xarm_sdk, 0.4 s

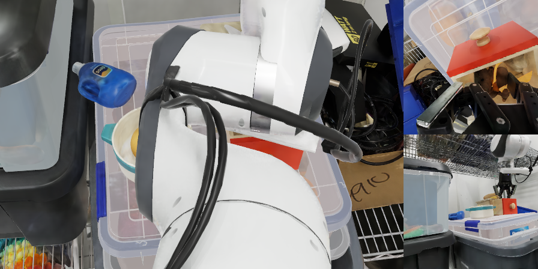R 689 -138 345, 26 -7 -96, 36 93 2, 44. Camera 146 -5 1009, 61 -4 -79, -6 -100 0
arm.set_servo_cartesian([688.6, -138.1, 344.7, 178.6, 15.5, 158.8])
arm.set_gripper_position(420)

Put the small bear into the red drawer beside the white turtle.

arm.set_servo_cartesian([696.3, -141.7, 326.8, 182.1, 9.9, 158.5])
arm.set_gripper_position(405)
